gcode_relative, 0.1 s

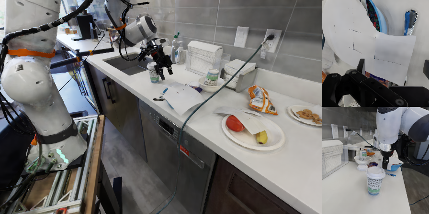R 498 293 101, 24 -58 -78, -32 71 -62, 88. Camera 298 -516 470, 15 81 -57, 98 -21 -5

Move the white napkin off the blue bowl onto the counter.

G91 G1 X0.1 Y0.6 Z-2.9 A0.1 B-0.1 C0.1 S88.4
